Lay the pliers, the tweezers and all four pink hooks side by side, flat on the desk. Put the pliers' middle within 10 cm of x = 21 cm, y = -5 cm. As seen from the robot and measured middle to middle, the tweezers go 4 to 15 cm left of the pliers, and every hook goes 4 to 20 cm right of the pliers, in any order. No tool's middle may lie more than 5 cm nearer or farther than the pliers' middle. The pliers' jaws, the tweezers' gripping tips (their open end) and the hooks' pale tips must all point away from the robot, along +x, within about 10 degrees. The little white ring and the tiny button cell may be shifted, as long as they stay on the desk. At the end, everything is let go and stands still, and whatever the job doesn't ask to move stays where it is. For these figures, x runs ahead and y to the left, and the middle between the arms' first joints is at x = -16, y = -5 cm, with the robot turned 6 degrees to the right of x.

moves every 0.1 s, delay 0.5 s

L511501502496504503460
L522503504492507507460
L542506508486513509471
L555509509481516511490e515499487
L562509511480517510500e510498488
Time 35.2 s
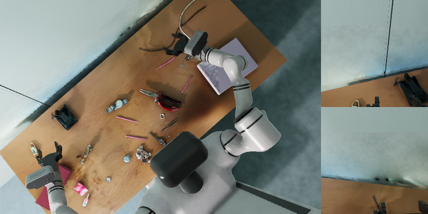C582 R506823364430557544555502584064e575787278 L387824257464558573590501544065e467787181

L561510506479517509500
L561509508480517506500
L564508512481516503500e493503519
L564507513482516502500e485502524
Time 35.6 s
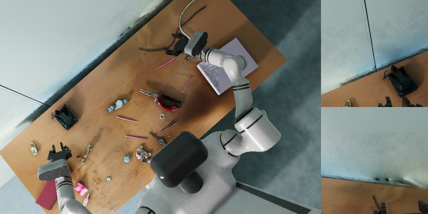C582 R506823364430557544555502584064e575787278 L403826262468567567595520526024e471787181

L562507513483518503500
L563507514483518501500
L565508515483518500500e466492550
L563508515484520501500
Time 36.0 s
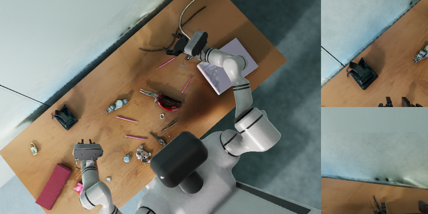C582 R506823364430557544555502584064e575787278 L426830264475581553595531498024e473788183

L562509513485522500500
L564509514486523498500
L565510514486524498500e487463566
L562511514488523497500e497458563
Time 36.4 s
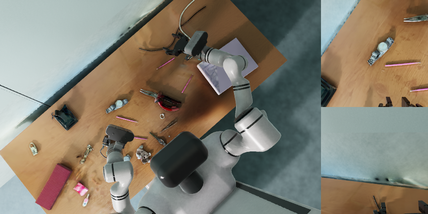C582 R506823364430557544555502584064e575787278 L457835270487594533590525465024e464786200

L558513514490522497500
L540513511494515498500
L526512507497510499500
L511508503498504499500
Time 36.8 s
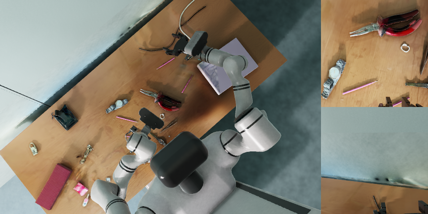C582 R506823364430557544555502584064e575787278 L481839273496599516577513438024e457779220

L504501502
hold
hold
hold
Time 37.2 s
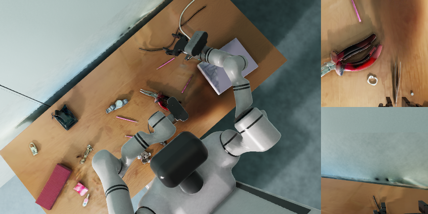C582 R506823364430557544555502584064e575787278 L501845278502600503559501419024e459764240

hold
L507506502
L513513504
L509514503
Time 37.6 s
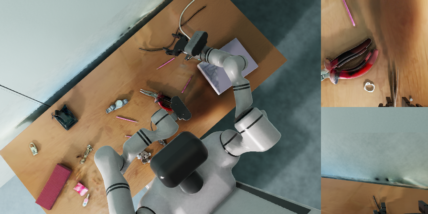C582 R506823364430557544555502584064e575787278 L503846278503600502557500418024e461761243

L503512502
L501509501500501501489
L501505500500501501489
L501502500501500500480
L499502500500500500485
L500497500500500500494e498487506
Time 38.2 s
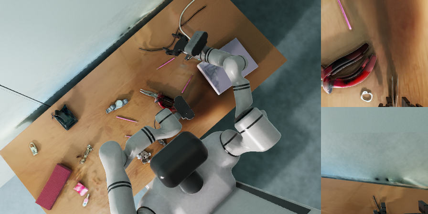C582 R506823364430557544555502584064e575787278 L506851279503600502557500418024e463758246

L500492500e496483508
L497482501
L494477501
L495485501
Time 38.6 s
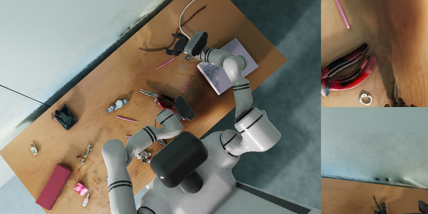C582 R506823364430557544555502584064e575787278 L506853279503600502557500418005e463755248

L497495501
hold
hold
hold
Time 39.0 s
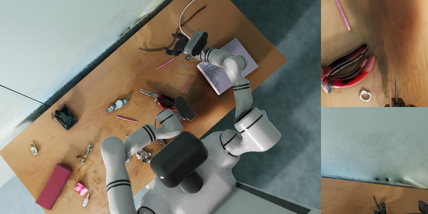C582 R506823364430557544555502584064e575787278 L506847279503600502557500418005e462751250

L492494498500499500496
L485488497500497500496
L467488494500482500496
L455489491500469500496
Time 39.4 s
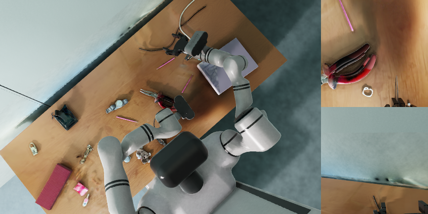C582 R506823364430557544555502584064e575787278 L505846279503600502557500418005e460749250

L446493490500462501496e457495479
L447496490500459500496
L447499490500458500496
L448501489500457500496
L449503488500457500496
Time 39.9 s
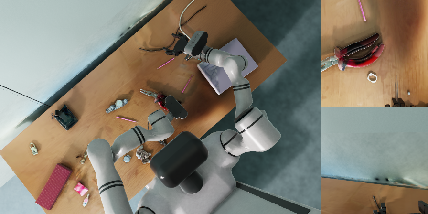C582 R506823364430557544555502584064e575787278 L495841276503600503575500434005e450747246

L449504488500458500496
L448506487499459500496e480513464
L447508487499459500496e484514464
L447515485499463500496
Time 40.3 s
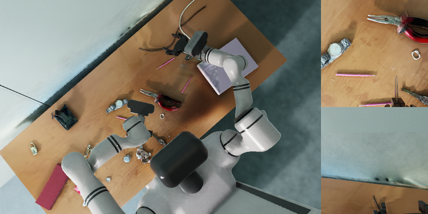C582 R506823364430557544555502584064e575787278 L476840272501600504599500484005e436747237

L447519486500468501496
L460520489500481501496
L473521492500494500496
L488517497
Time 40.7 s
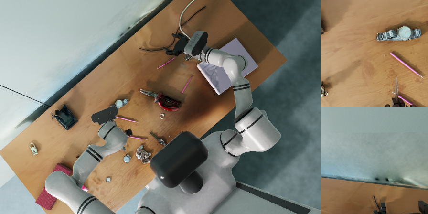C582 R506823364430557544555502584064e575787278 L453842268499600503586499551005e426750223

L496513497
L501508499
L501505498
L500502499500500500515
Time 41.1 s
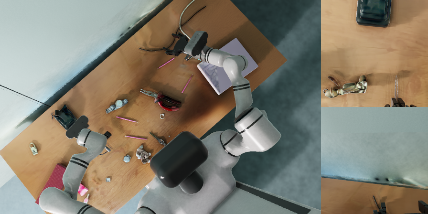C582 R506823364430557544555502584064e575787278 L437848264497600503568500573005e423753214

L501501499500500500515
L501501499499500500511
hold
hold
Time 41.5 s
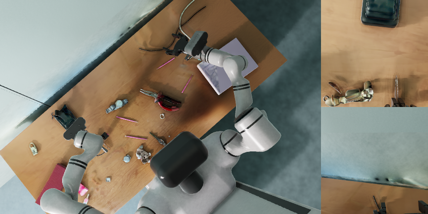C582 R506823364430557544555502584064e575787278 L435852263497600503567500574005e423755213

hold
hold
L500492500
L500484500
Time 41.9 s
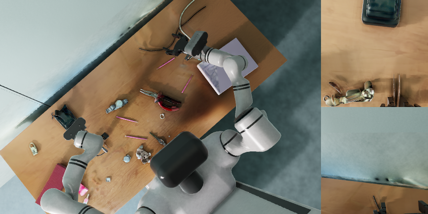C582 R506823364430557544555502584064e575787278 L435853263497600502567500574018e423755213

R500500499503496495460 L490472494
R500500497506492489460e520493513 L480465485
R500505494509484479466e524488528 L465465472
R505511494512478469486 L457468462499499500500
R503516493507474465495 L452472457
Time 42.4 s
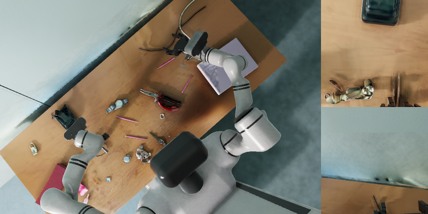C582 R506823364430557544555502584064e576787279 L436850263498600502568500574018e422753211

R501519491502472463500 L452475457499498499500e493481454
R503522492499471464500 L454479457e498484458
R501522491496470466500 L456482456498497499500
R500523492493470470500 L468486468499497500500
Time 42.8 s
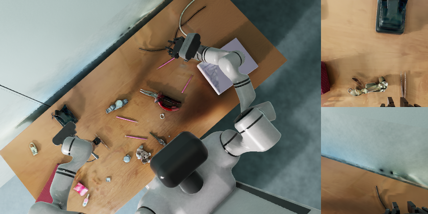C582 R506826361437568538538484591021e580784286 L427838255498600502569500573018e417746204

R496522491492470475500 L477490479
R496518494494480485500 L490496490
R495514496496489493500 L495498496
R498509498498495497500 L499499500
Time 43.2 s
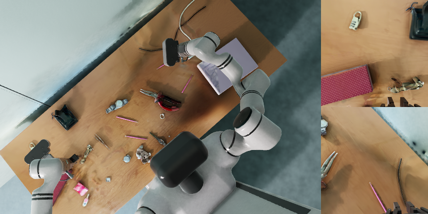C582 R508838355474596515479480596019e569772310 L407827237500600500569499572018e414737186

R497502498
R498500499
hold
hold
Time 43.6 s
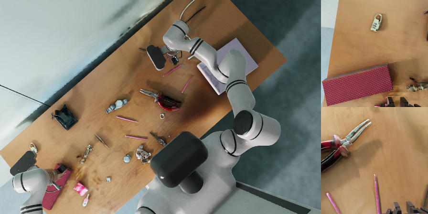C582 R508847353497600501447498585019e553763319 L401825231500600500568500574018e414734181

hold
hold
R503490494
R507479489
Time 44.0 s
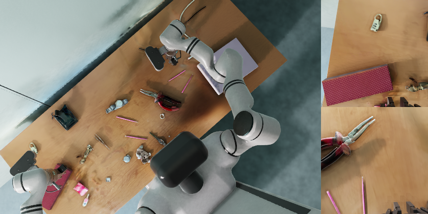C582 R507847352497600500446498584019e551762319 L401825231500600500568500574018e414734181

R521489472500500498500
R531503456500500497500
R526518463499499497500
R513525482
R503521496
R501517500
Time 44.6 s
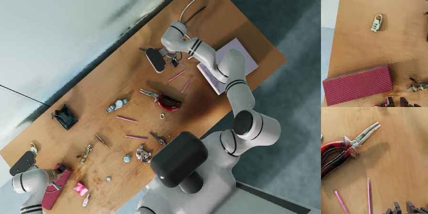C582 R509842347497600501446497584019e555765318 L401825231499600501567500574018e414733181

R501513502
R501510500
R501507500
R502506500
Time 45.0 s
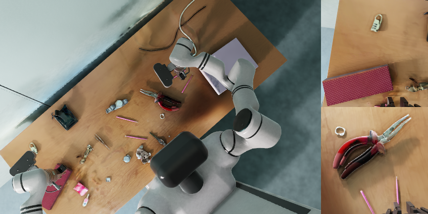C582 R516850336500600500445500583019e563771313 L401825231499600501567500574018e414733181

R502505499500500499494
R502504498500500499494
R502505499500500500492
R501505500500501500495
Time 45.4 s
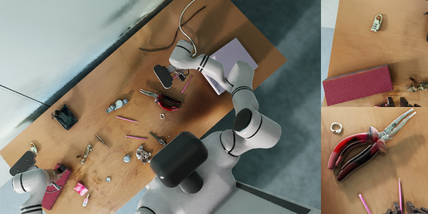C582 R516854336499600500445500583019e562773312 L401825231499600501567500574018e414733181

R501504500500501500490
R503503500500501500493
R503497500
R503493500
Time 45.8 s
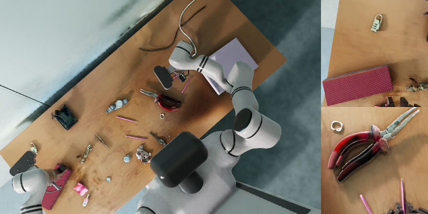C582 R516855336500600500445500583011e562773311 L401825231499600501567500574018e414733181

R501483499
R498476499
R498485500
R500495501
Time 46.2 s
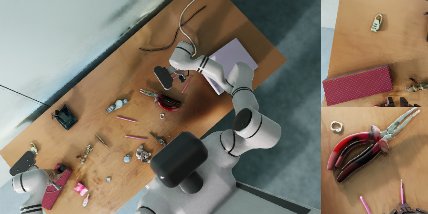C582 R516855335500600500445500584003e563773311 L401825231499600501567500574018e414733181

hold
hold
hold
R495493495500502499498
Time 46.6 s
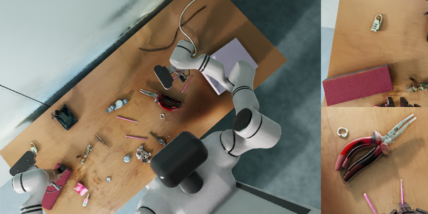C582 R516849335500600500445500584003e563772312 L401825231499600501567500574018e414733181

R489485490500505500498
R473485477501519501498
R465488467501534500498
R457493459499538501498
R458497460499541501498
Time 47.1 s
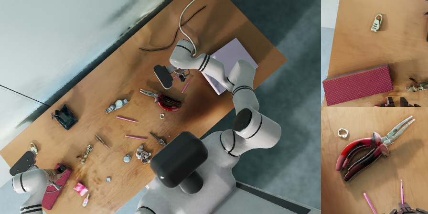C582 R516848334500600500446500584003e562772312 L401825231499600501567500574018e414733181

R459502459500542500498
R459505458500541500498e464500478
R458511457499538500498e467496480
R458515459500534500498
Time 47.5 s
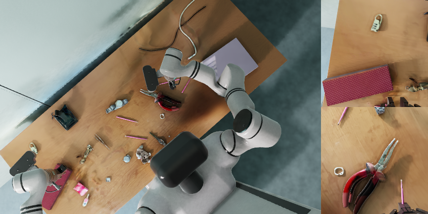C582 R506842325500600501482499598003e553774308 L401825231499600501567500574018e414733181

R467519467500519500498
R476522477500505501498
R489518491
R495512496
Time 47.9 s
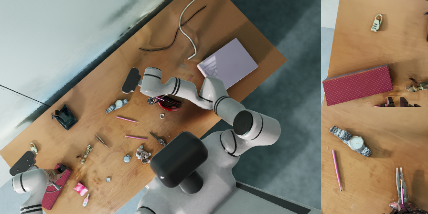C582 R487845307500600500553500585003e537776298 L401825231499600501567500574018e414733181

R499507499e499495509
R499503500e500493511
R499500503500500500514
R499499502500500500510
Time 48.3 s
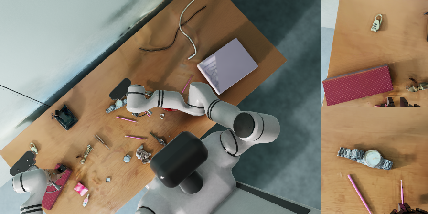C582 R477852297500600500568500574003e529773294 L401825231499600501567500574018e414733181

R500499501500500500507
R500500501e500496506
Re500496506
hold
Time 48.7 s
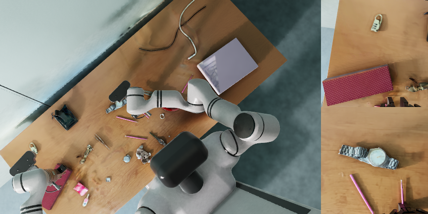C582 R477855297500600500568500574005e529772296 L401825231499600501567500574018e414733181

hold
hold
hold
hold
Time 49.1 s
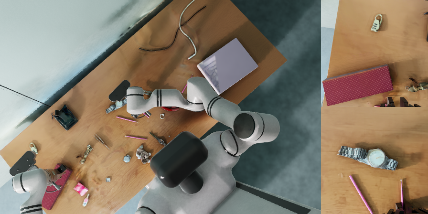C582 R477854297500600500568500574012e529771297 L401825231499600501567500574018e414733181

hold
hold
R500492500
R500484500
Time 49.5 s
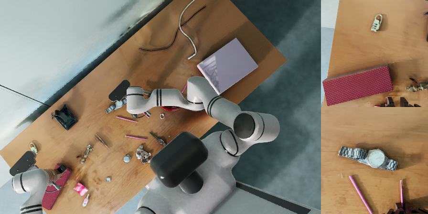C582 R477854297500600500567500574012e529771298 L401825231499600501567500574018e414733181

R490480493501490502505
R481481486501480503505e489484509
R473487478502473505500e484482505
R469492480503471506500
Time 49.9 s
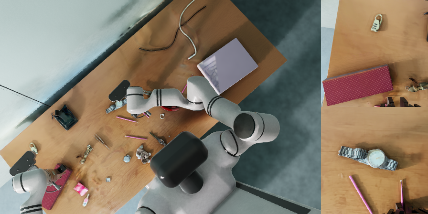C582 R477854297500600500568500574012e528770298 L401825231499600501567500574018e414733181

R477500483502479504500
R486505487501487502500
R495504494501493501500e495494501
R498501497e497494504
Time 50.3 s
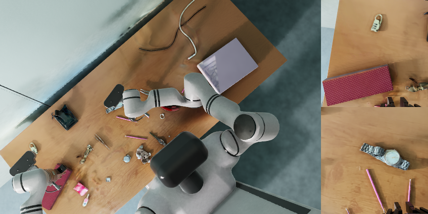C582 R472847293497600501552501586016e526767300 L401825231499600501567500574018e414733181

hold
hold
hold
hold
